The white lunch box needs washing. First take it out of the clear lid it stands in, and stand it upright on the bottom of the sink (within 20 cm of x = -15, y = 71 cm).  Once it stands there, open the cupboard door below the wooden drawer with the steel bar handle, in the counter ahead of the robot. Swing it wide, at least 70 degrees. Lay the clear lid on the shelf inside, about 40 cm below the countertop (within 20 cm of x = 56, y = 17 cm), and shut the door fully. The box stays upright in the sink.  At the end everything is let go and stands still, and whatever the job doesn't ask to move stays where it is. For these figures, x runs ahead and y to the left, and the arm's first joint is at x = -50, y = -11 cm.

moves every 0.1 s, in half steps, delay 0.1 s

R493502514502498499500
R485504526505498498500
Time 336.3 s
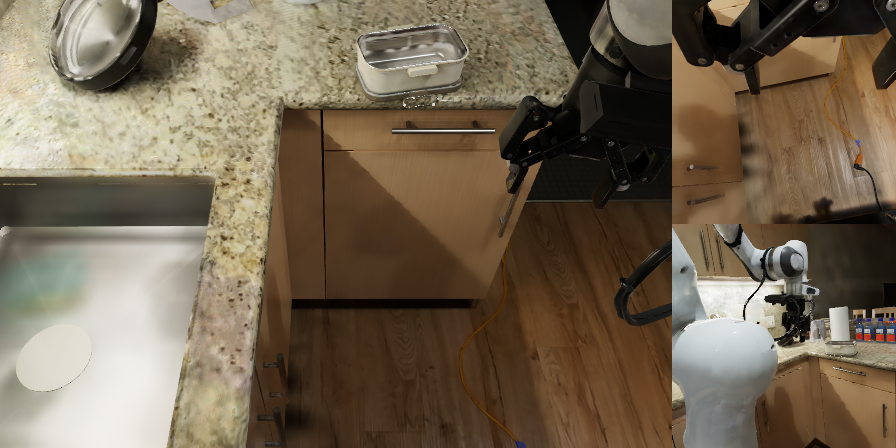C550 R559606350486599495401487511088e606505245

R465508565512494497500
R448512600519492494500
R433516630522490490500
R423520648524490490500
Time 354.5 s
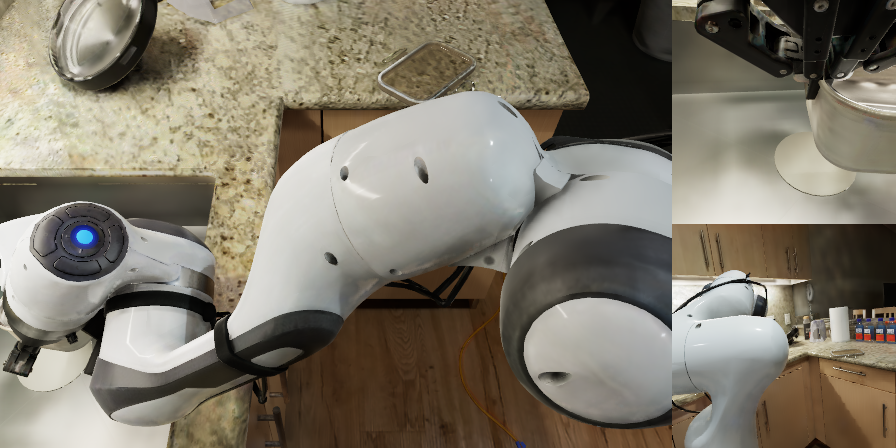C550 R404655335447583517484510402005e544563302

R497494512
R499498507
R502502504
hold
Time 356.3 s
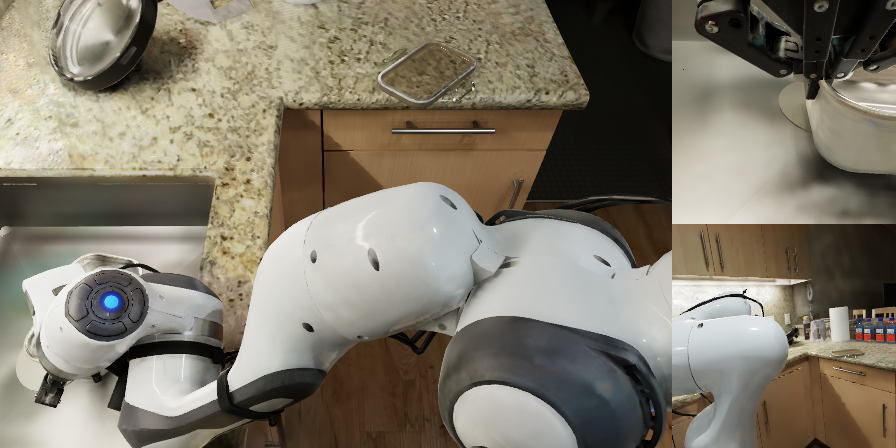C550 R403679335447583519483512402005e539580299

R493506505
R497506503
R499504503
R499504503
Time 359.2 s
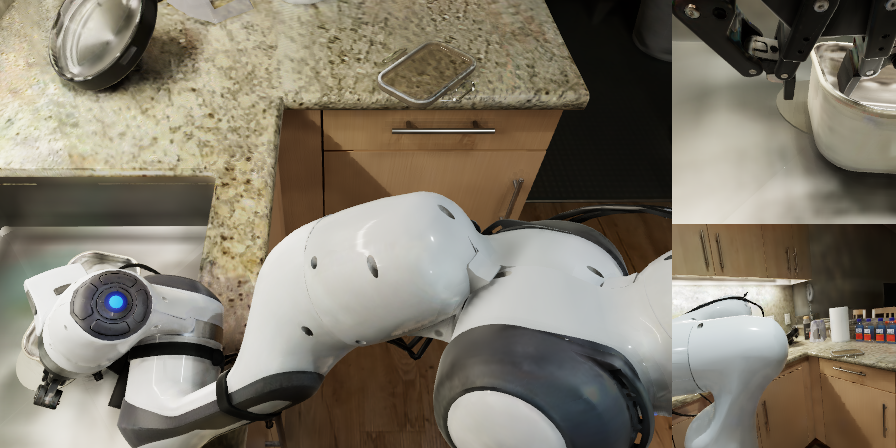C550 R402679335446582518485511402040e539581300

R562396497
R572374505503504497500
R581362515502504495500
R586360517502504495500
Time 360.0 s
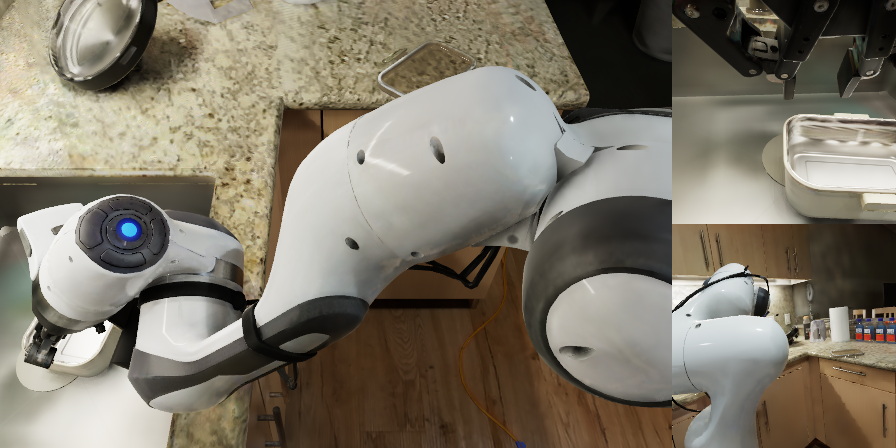C550 R410652338443580518484511402040e548557303

R554460494500502491500
R545474493500502491500
R541480493501502493500
R537480495501502493500
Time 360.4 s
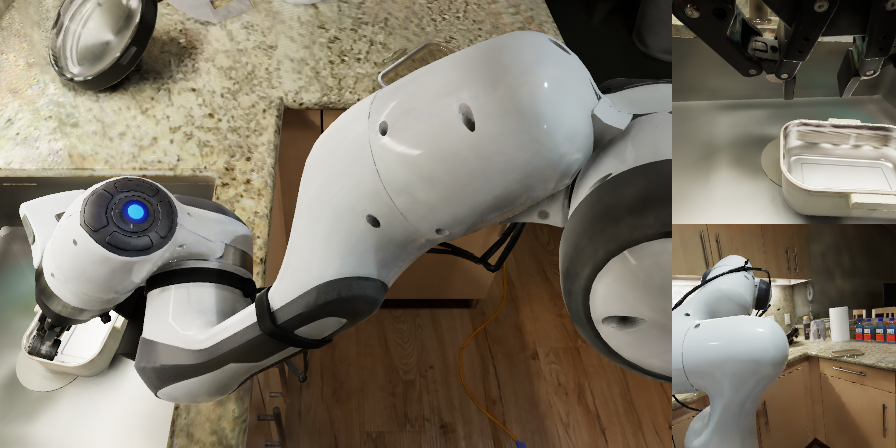C550 R413648338444581518485511402040e550552303

R534478498501502493500
R533476501502504495500
R530476500502502495500
R525480498
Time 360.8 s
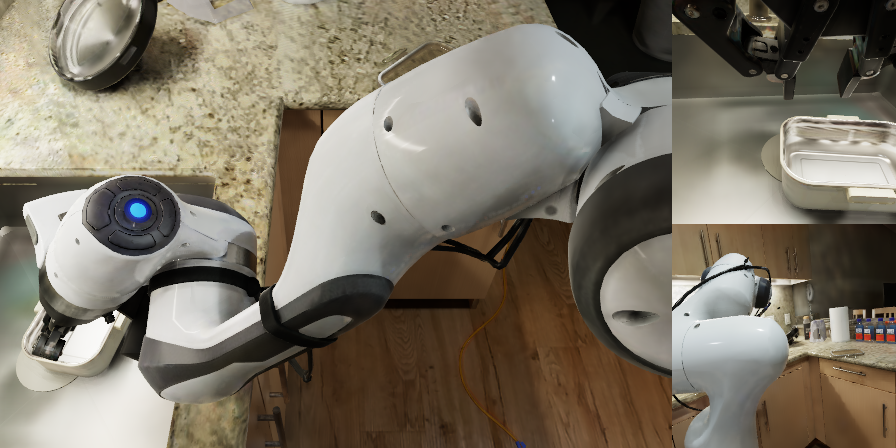C550 R415647338445582518484511402040e551550303

R516488497
R509494496
hold
R497504499
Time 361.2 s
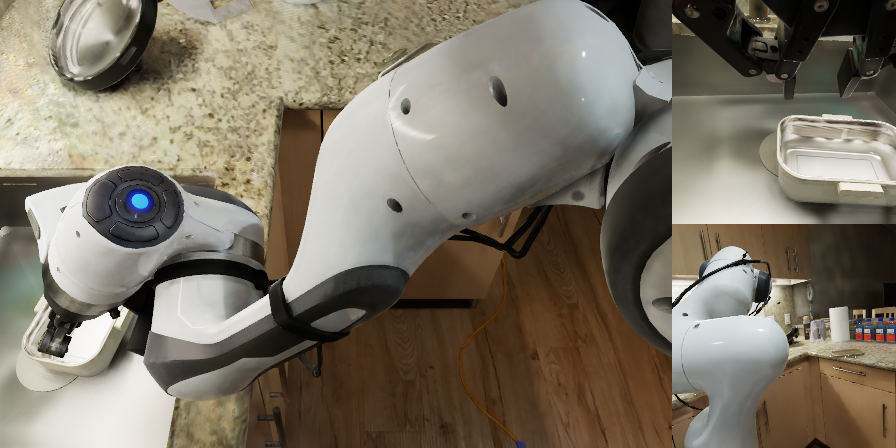C550 R418645337447583519485512402040e553546302

R495504502
R493502503
R493502503
R493502503
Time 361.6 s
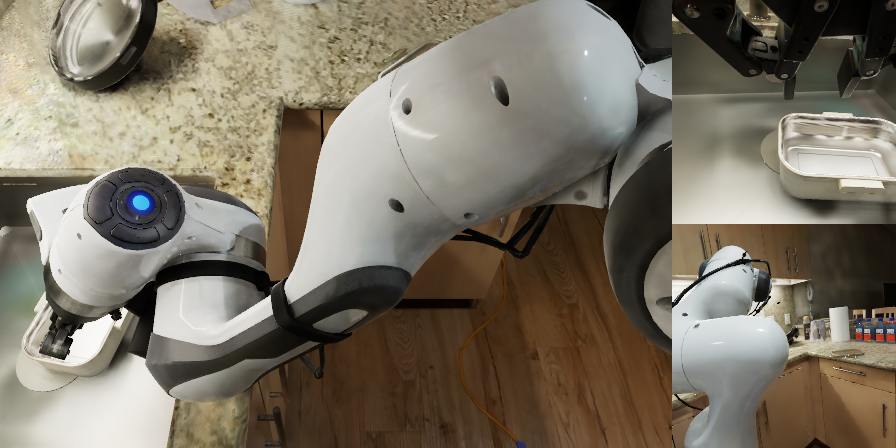C550 R418645337447583519484512402040e553546302

R492502501
R492500501
R492500501
R492500501
R492500501
R492502501
R492502501
R494504501
R496504500
hold
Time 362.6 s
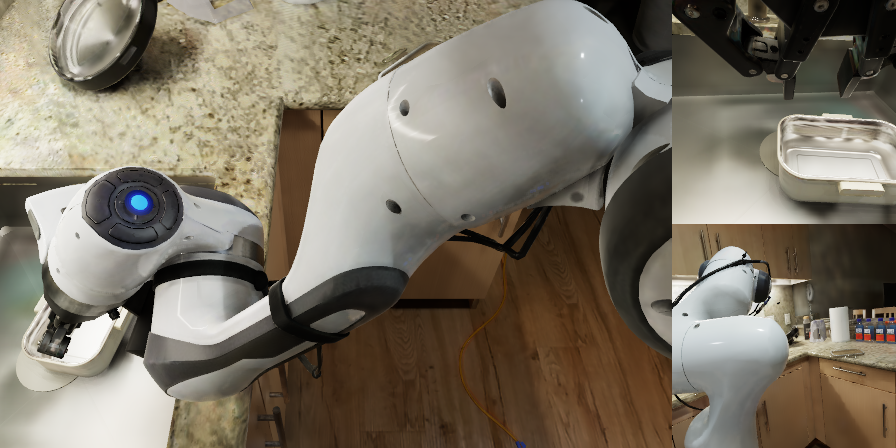C550 R418645337447583519484512402040e553546302

hold
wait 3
R511494506500504500500
R522490510500508500500
R553478527500518500500
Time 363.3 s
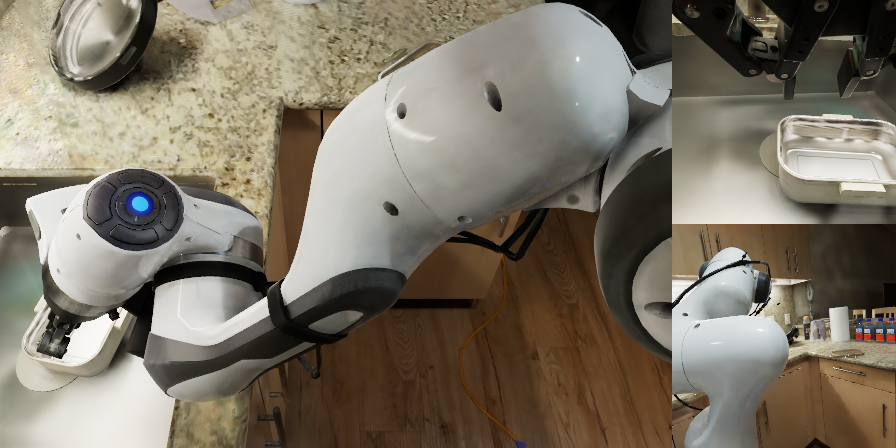C550 R417646338446582519483511402040e553546302

R584464537501526497500
R626454554501536497500
R657448564500542496500
R686458575497544497500
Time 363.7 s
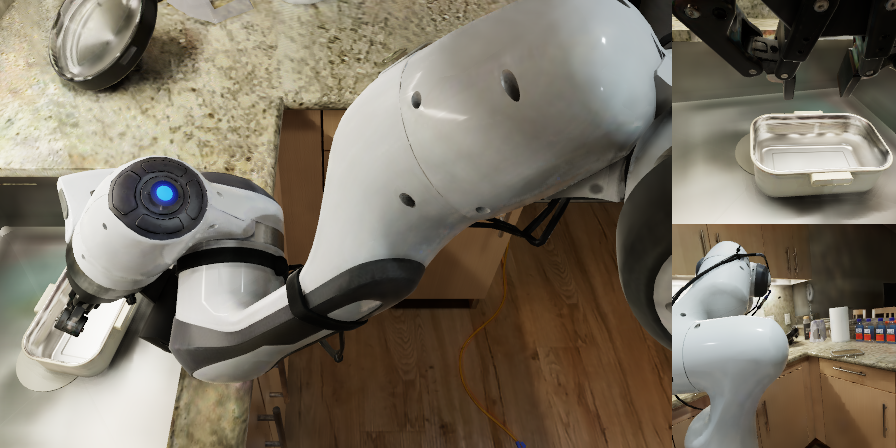C550 R425643346448581526470511405040e555542300

R701472580492546497500
R711486582490544498500
R710496580488544499500
R709500578487544501500
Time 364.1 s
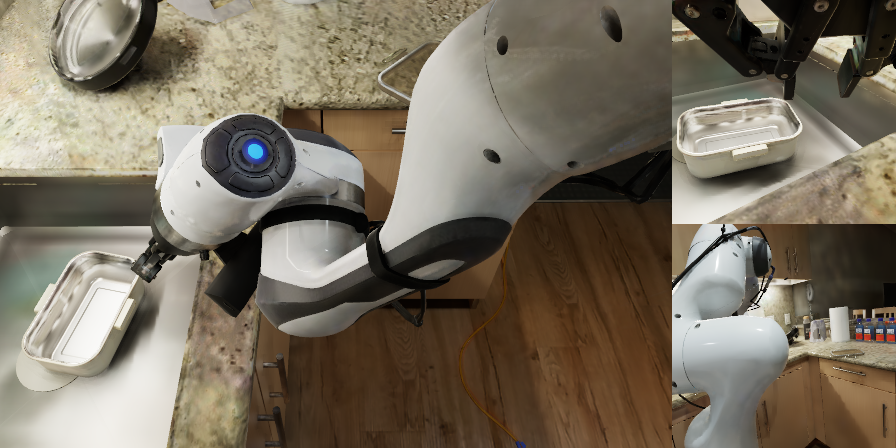C550 R449640362454582535449509414040e564531297

R704500576487544501500
R699502574487544501500
R696504573487544501500
R691514571487544501500
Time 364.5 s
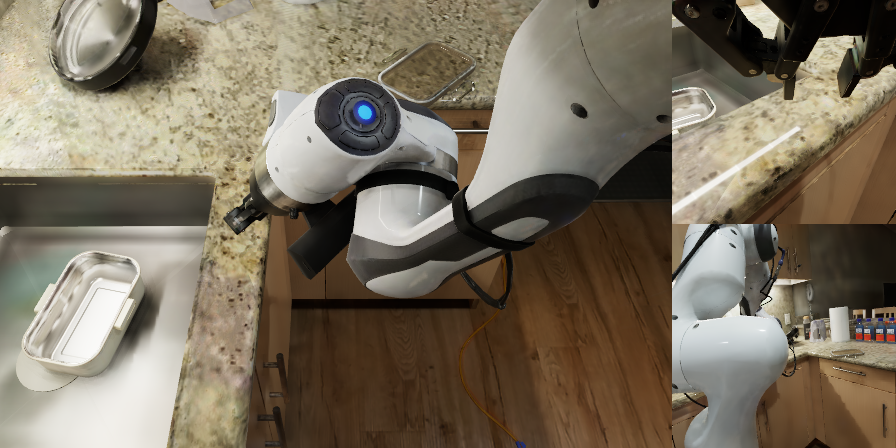C550 R476641379462583541431505428040e572525298

R686524571486544504500
R681540569488542503500
R677552569490542502500
R670566569490542502500
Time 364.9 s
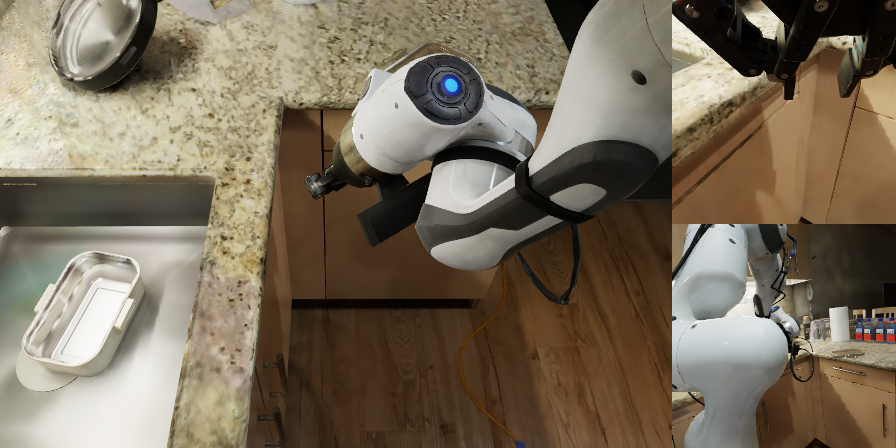C550 R504645394471584546417502444040e578524301

R660580570490542502500
R654590572490540502500
R651598575492540501500
R650598583492540501500
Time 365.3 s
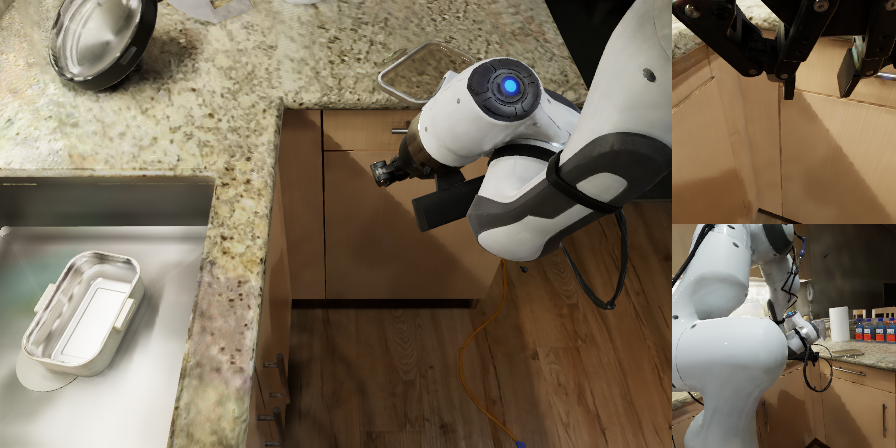C550 R529655407481586548407500463040e580527306

R648598588495542502500
R646598593495542502500
R647598595495542502500
R645600596495540502500
